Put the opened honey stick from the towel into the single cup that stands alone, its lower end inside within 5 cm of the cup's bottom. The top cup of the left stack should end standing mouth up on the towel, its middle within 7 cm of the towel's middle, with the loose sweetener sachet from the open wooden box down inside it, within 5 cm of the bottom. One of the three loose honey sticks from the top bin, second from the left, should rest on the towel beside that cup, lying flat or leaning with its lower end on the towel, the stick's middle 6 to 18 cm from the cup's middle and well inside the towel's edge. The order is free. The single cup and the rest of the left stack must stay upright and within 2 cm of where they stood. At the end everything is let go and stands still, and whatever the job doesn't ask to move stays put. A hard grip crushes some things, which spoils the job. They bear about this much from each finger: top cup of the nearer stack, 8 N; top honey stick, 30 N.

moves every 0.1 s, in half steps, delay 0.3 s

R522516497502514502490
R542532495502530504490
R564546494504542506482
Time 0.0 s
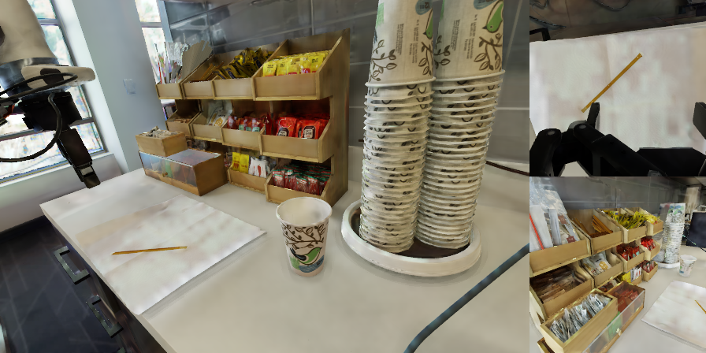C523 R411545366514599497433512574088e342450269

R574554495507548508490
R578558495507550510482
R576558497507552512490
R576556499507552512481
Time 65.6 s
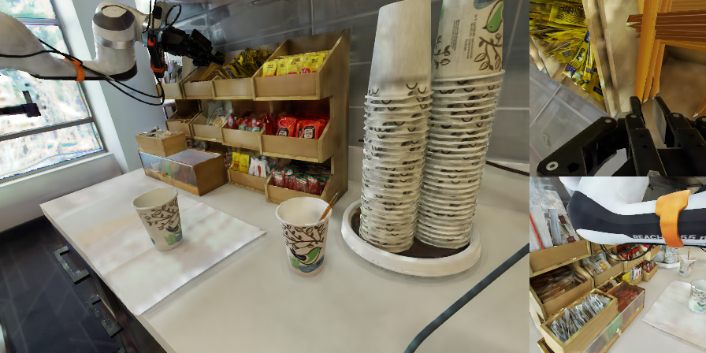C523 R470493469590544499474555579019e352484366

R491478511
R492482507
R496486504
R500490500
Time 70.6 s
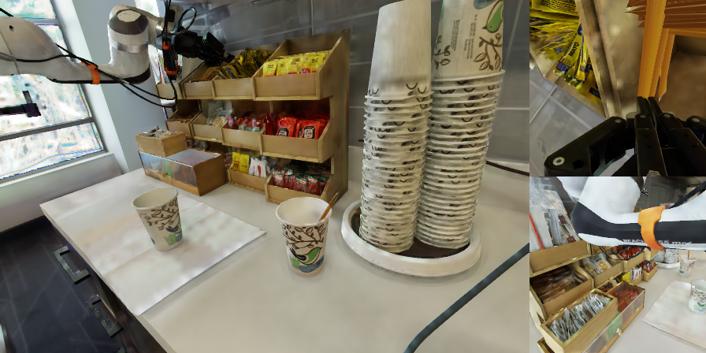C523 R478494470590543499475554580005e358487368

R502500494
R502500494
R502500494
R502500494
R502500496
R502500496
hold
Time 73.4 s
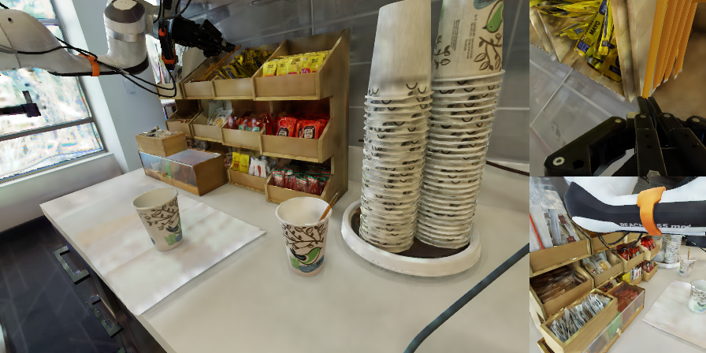C523 R478486469591541497477556579005e362486368

R491490519
R493494516
R495500512
R497504508
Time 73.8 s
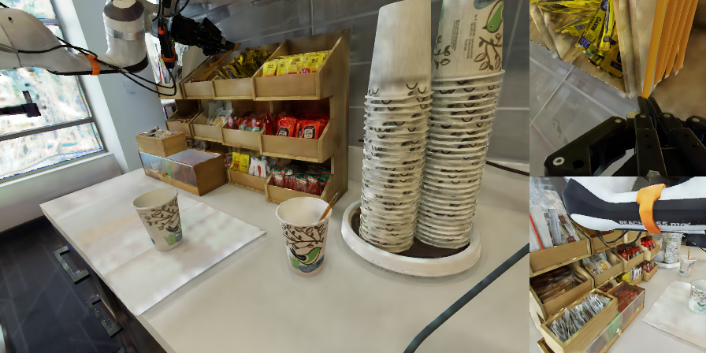C523 R478485470591541497477556579005e363486368

R498506504
R498504502
hold
hold
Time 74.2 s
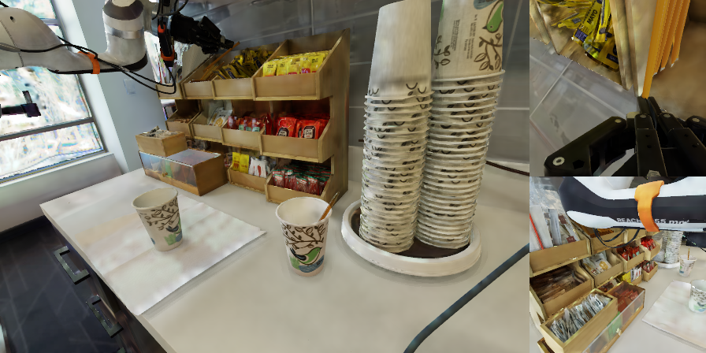C523 R477484472591541498476556579005e364487369

hold
hold
R480500475
R463500452
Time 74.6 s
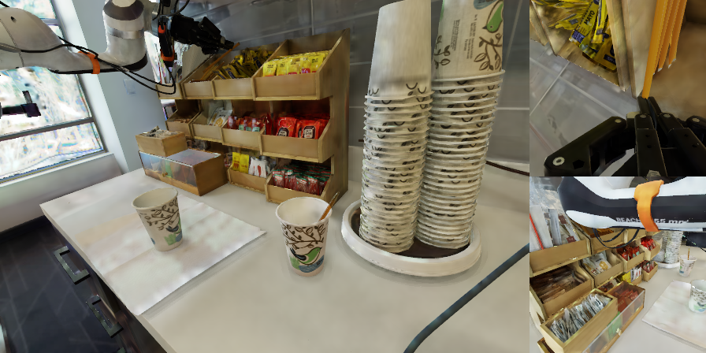C523 R477485472591542499476555580005e363486368

R443500429
R452498437
R449500427
R453500419
R452498409
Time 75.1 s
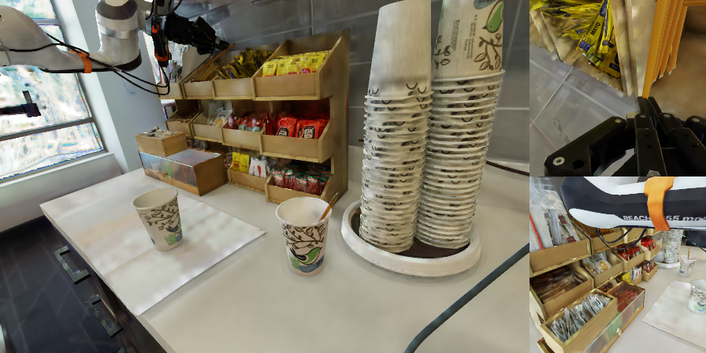C523 R472485468590543498475555580005e357484366

R465498424
R461498422
R459498418
R454496409
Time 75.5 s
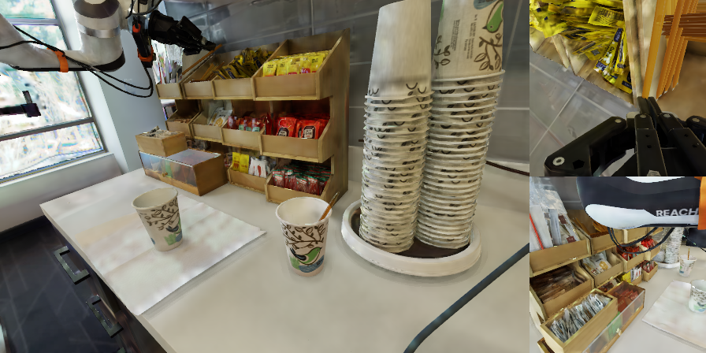C523 R464485460590544498475555580005e344481361

R463494426
R459496424
R459496420
R454494411502498496495
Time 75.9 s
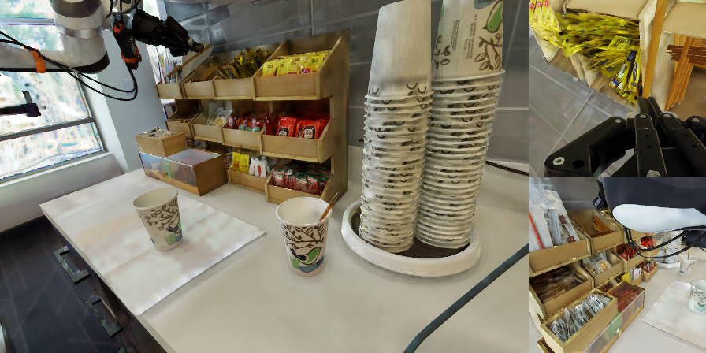C523 R456485450590544498475555580005e332478353

R467492428502498494495
R465504426504498498495
R467518426504496502495
R465530418506496506495
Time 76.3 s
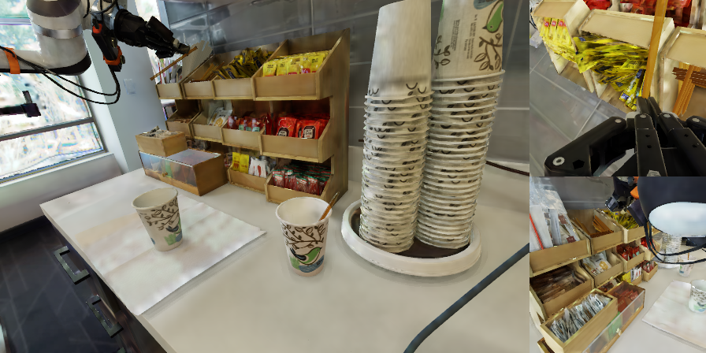C523 R450486442589545498474555580005e324476346

R467548420511496511495
R469564428513494517495
R474576434516494523495
R487556451513494517495
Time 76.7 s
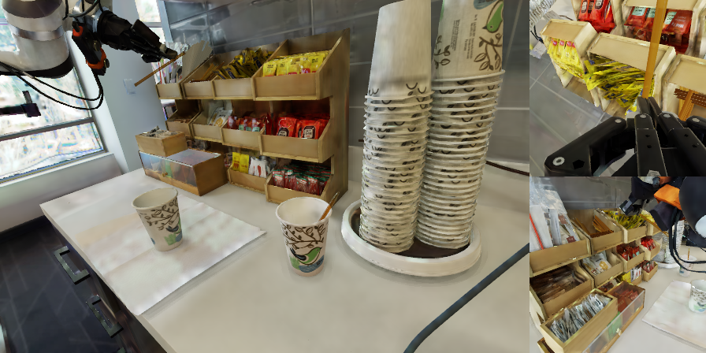C523 R443489433588548498472553580005e318475337

R489558453515494519495
R487562453515494521495
R483574449518494525495
R487556459513494519495
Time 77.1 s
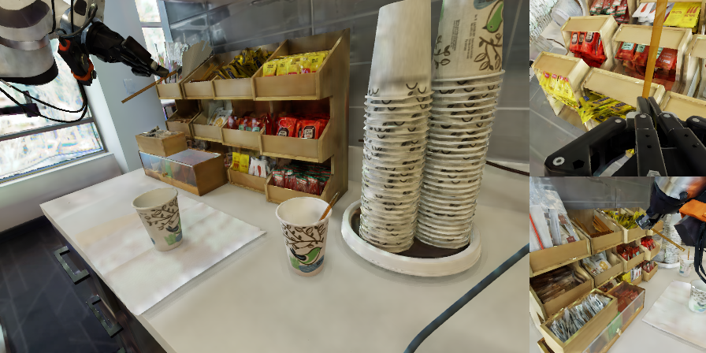C523 R439499426582557501466548581005e314472328

R485560457513494519495
R485564455515494521495
R483576449518492525495
R489556457513494519495
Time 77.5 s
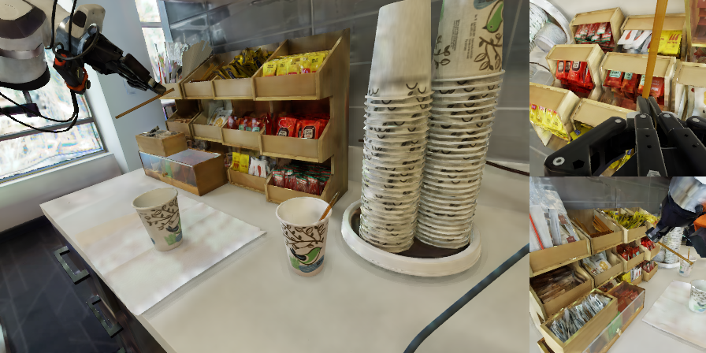C523 R436509421576565505460539583005e314468322

R487560455513494519495
R485566455515494521495
R481576451516494525495
R487560457513496519495
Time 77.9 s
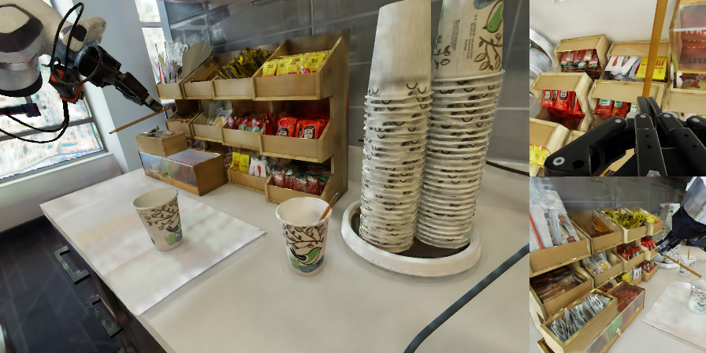C523 R433519416567573510455531584005e315465315

R487562457513496519495
R485568455515496521495
R483578449516494525495e544458441
R489560457513496517495e539464449
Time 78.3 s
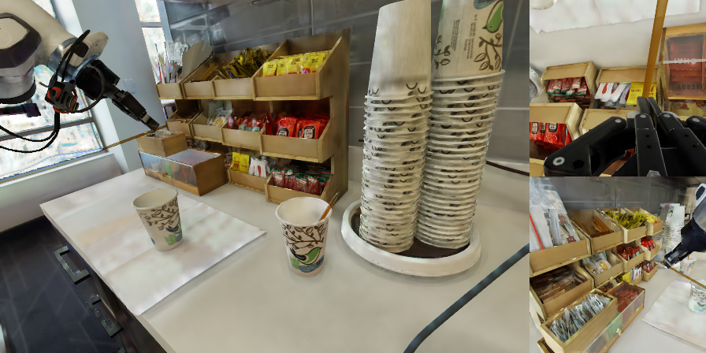C523 R429529410557581515450521584005e318460309

R491566458513496517495
R492574462513496515495
R491586458513498517495
R497596458511498513495
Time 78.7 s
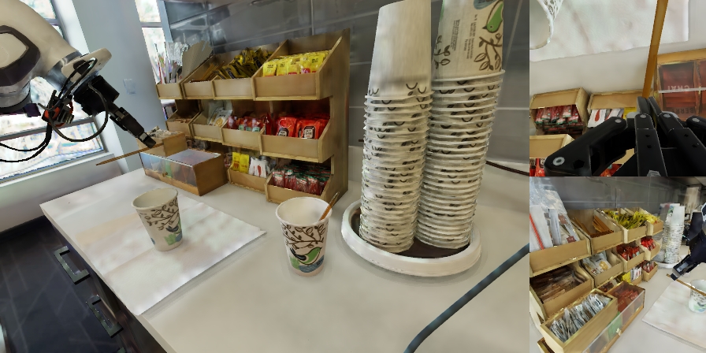C523 R426539405548586520446511584005e323455304

R504598462509498511495
R506592468508500507495
R510594473506500506495
R513596477
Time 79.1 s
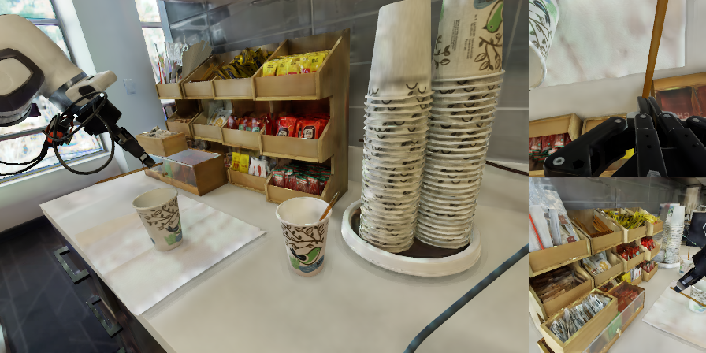C523 R425551401541588523444504583005e330451303

R517588479
R517580481
R517568481
R515556483
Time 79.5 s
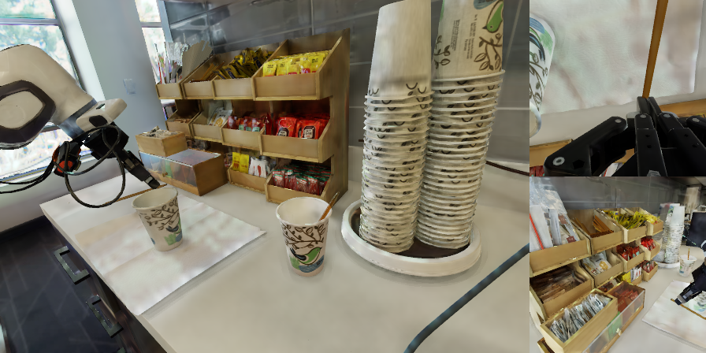C523 R425565399537589525444501583005e339447308

R511544483
R509536485504502496495
R507532486504502494495
R507528484502502494495
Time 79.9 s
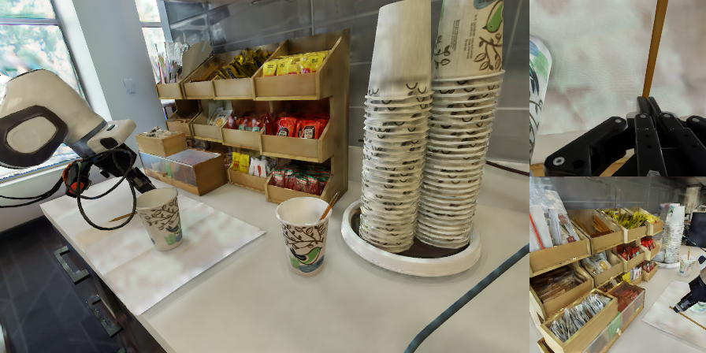C523 R427573398537590525443500582005e346446314

R507522482502504496495
R507520482502504496495
R505522484502502496495
R505524484502502494495
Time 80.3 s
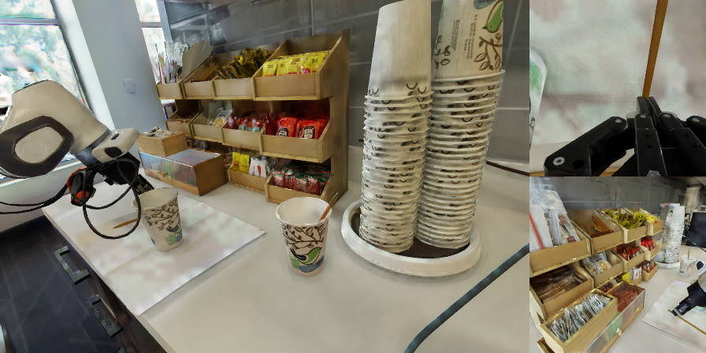C523 R427577398537589526443500582005e350446318

R505520484502502496495
R505514482504502496517
R505508484504502496517
R503506484502502496516
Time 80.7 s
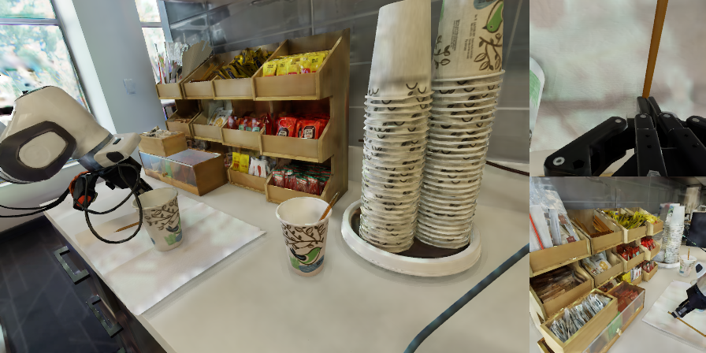C523 R427579398537589525443500582005e352446320

R503506482502502496507
R503506482
R503506482
R503504486
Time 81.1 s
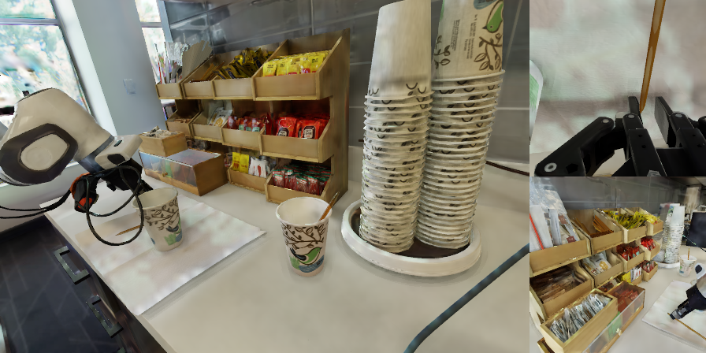C523 R427580398537589526443499582022e353446321

R503502492
R504498498
R504498500
R502498502
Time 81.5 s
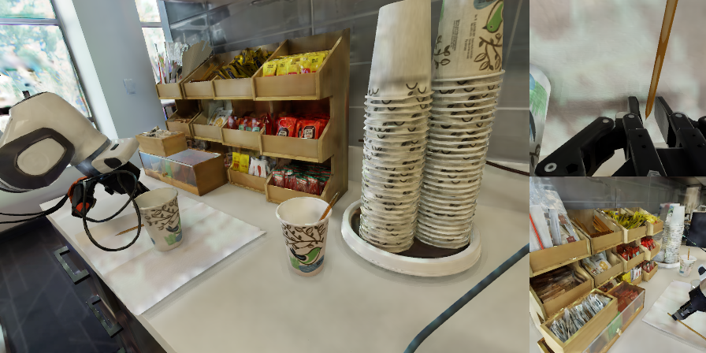C523 R427581396538589526444500583022e353446321

R502498500
hold
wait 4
R498462502
R496424504
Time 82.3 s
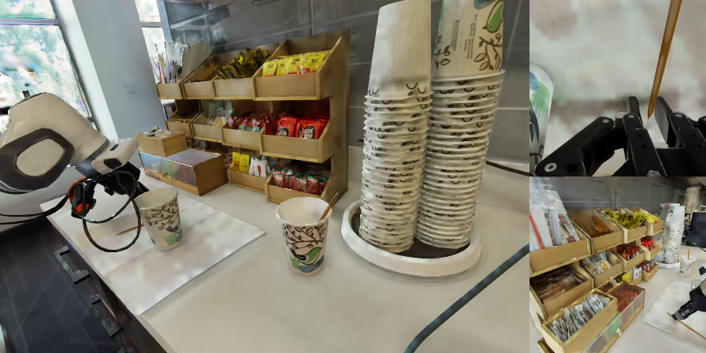C523 R428581396539588526444500583022e353446320

R480396503498500500510
R462380504498498500510
R446374505498498500517
R438374502498498500510
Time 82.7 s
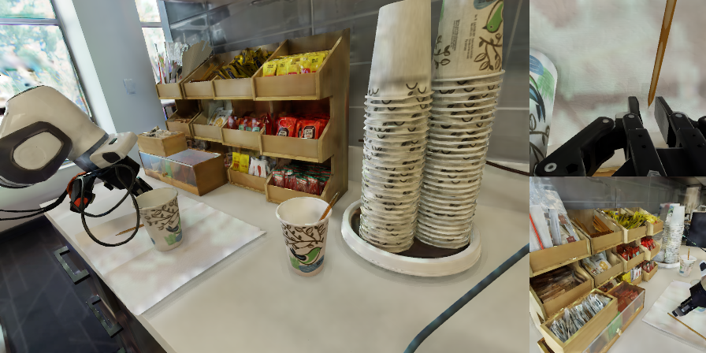C523 R429574396539588526445500583025e347446314

R436376498498498500518
R435378494498498500510
R451416493498498502509
R467452492
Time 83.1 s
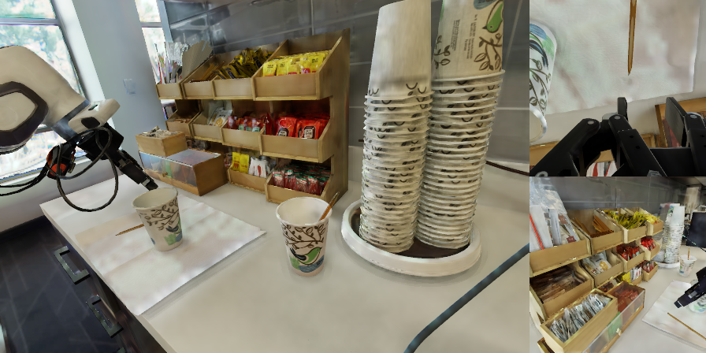C523 R422558398540588526445500583043e335448301

R481486491498500506500
R488506493499500510500
R488512495499500512500
R490510497499498510500
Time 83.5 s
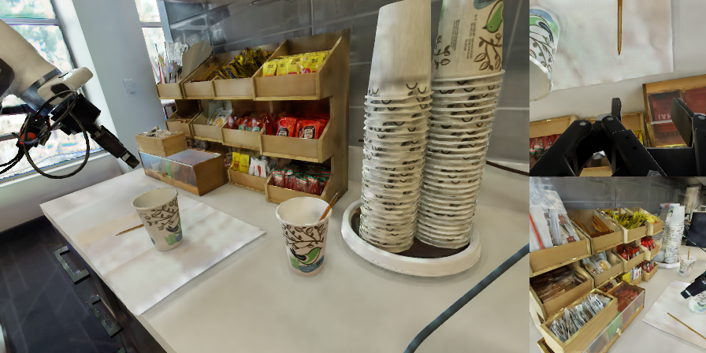C523 R417544398543586527444502583052e323455290

R490506501498496506500
R492504505
R494502504
R496500504
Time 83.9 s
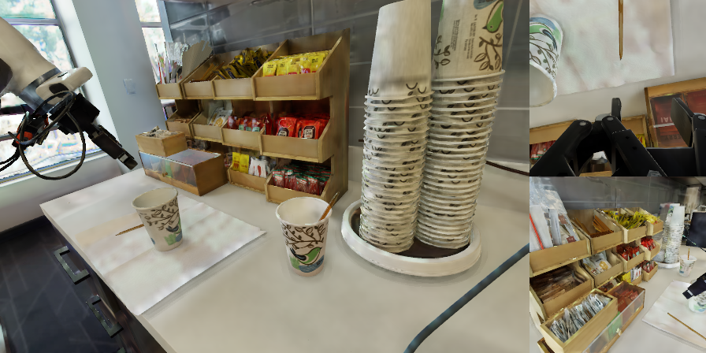C523 R416545397540588526445501584052e323455290

hold
hold
hold
hold
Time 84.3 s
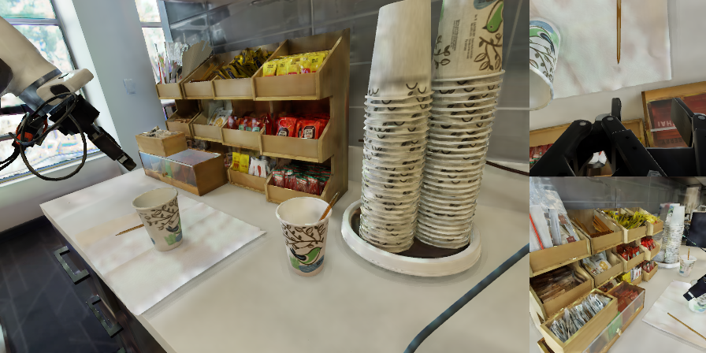C523 R415546397539589526444500583052e323455289

hold
hold
hold
hold
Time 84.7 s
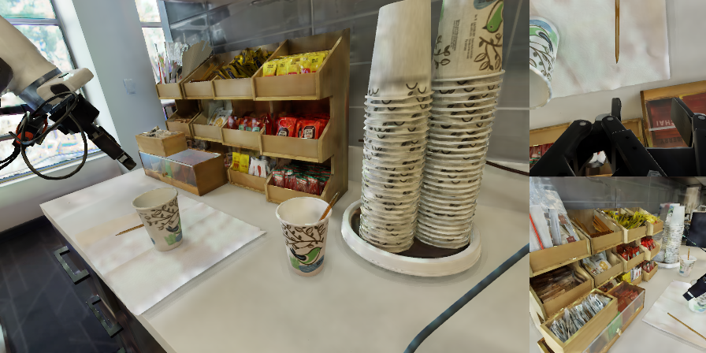C523 R415545397539588526444500583052e324455289

hold
hold
hold
hold
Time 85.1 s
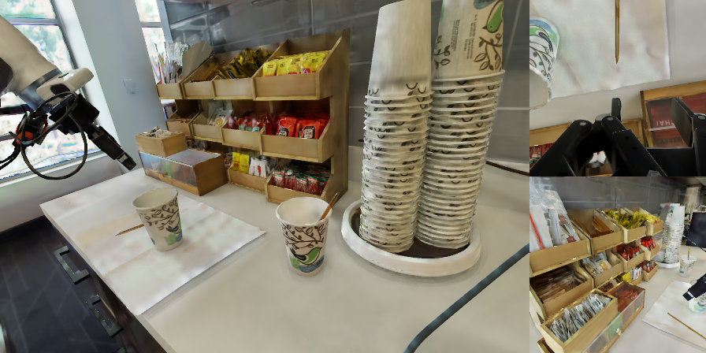C523 R415545397539589526444500583052e324455289

hold
hold
hold
hold
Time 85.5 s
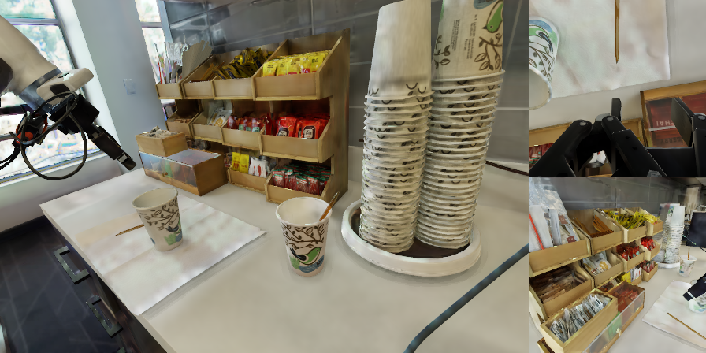C523 R415545397539589526444500583052e324455289

done
